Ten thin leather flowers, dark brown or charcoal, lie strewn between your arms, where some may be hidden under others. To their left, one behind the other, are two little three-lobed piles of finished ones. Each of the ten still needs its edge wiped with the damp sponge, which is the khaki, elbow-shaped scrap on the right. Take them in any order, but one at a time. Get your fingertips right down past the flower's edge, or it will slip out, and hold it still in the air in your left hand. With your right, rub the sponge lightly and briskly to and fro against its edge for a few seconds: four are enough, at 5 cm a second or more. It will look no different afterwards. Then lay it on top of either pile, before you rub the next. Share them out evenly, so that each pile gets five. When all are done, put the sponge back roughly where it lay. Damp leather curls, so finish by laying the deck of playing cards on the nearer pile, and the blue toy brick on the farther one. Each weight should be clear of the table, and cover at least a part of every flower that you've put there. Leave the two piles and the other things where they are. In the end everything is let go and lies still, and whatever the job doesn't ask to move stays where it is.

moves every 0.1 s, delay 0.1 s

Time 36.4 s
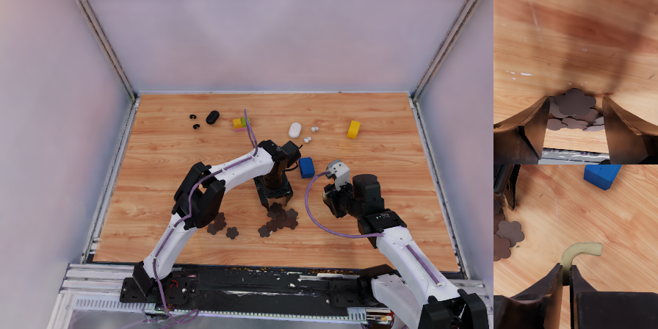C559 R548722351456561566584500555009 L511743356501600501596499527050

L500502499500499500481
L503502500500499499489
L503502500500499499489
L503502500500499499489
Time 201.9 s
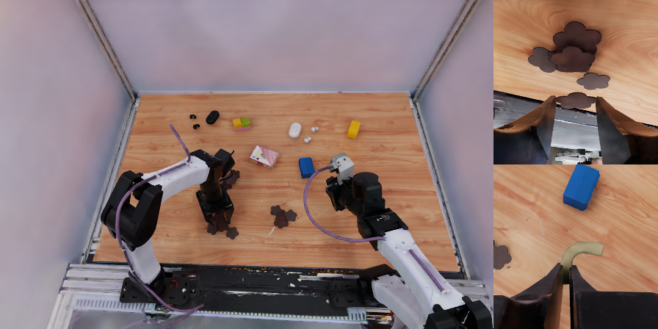C559 R550715356464553577589494546009 L468735339503599485592503539040

R495528479489494501492 L484520519507498506490
R495526481490494501492 L484520518507498506490
R495517486493495501492 L484520518506498507490
R497508493496497501492 L484519517506498507490
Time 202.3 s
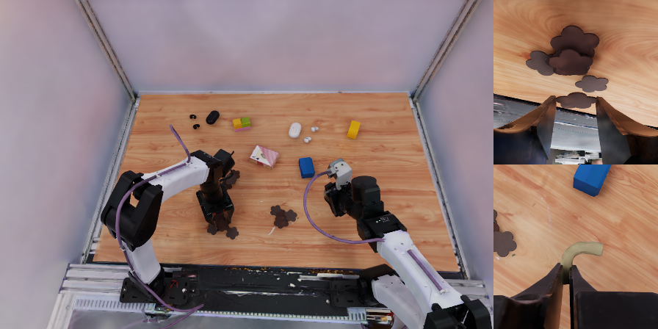C559 R549721351460559570586498551009 L468736339503599486592502539040

R498502498 L484518518506498507490
L484518518506498507490
L484518518506498507490
R501500502 L485517516506498506490
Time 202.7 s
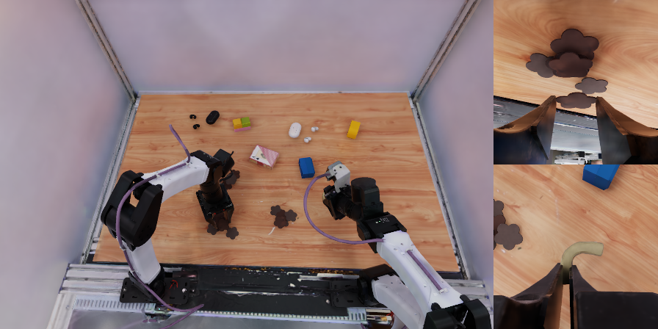C559 R548722350458559569585500552009 L467737341502599487592503540040

R501500502 L488513511505499505490
R501499502 L493507508504500504490
R501498502 L498502505503500502490
R501498502 L499500503
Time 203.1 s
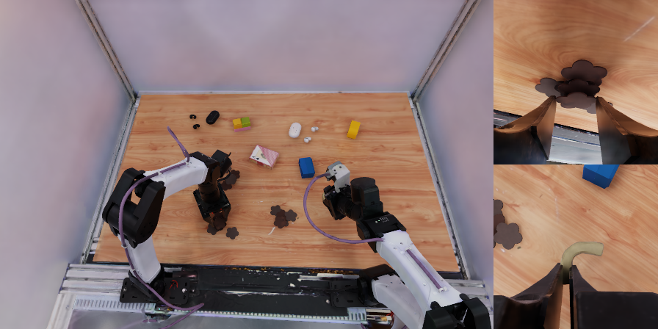C559 R548722350458560568585500552009 L464741343498600491591505541040

R501498502
R500498502 L501498499
R500498502 L501498499
R500498502 L501498499
R500498502 L501498499
R500498501 L501498499
R500498501 L501498499
R500498501 L501498499
R500498501
R500498502
R500498502
R500498502
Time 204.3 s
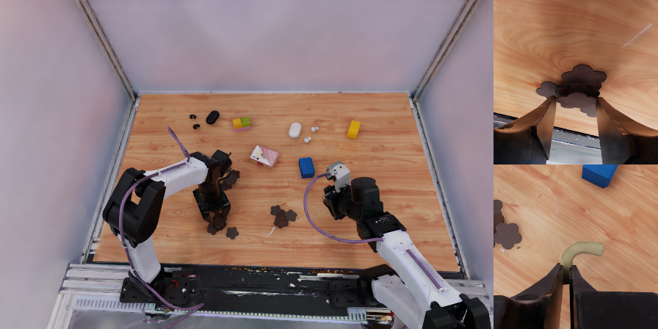C559 R548722350459560568586500552009 L464741344497600492591506541040

R500498501
R501498501
R500498501
L501499501
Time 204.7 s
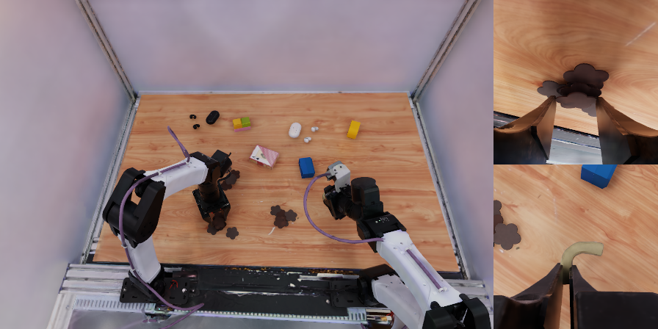C559 R548722351459560569586500551009 L463741343497600491591506541040

L502499501500500499514
L502499501500500499514
L501499501500500499512
hold
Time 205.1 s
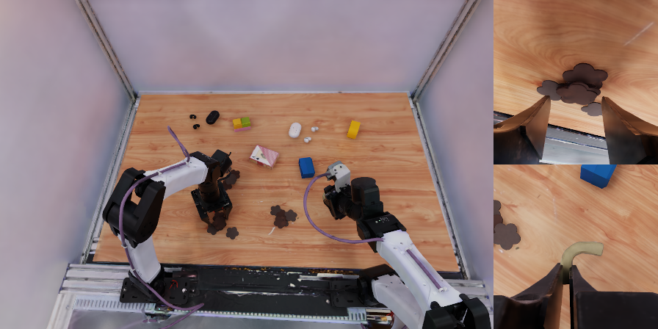C559 R548722351459560569586500551009 L464740344497600492591506541052

hold
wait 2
L501488500500501500500
L502476500
L517471500502505499500
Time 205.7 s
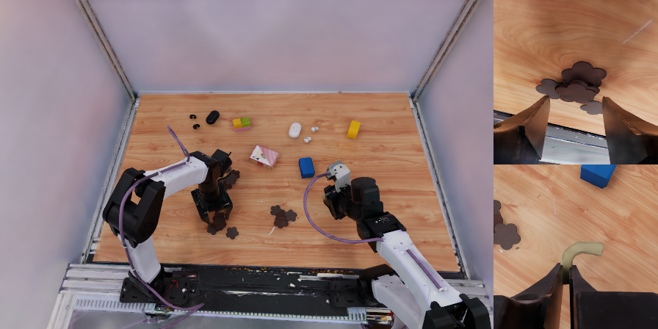C559 R548722351459560569586500551009 L464739344498600491591506541052

L530472498503509498500
L537476496503511497500
L543484493502512497500
L543492493501510498500
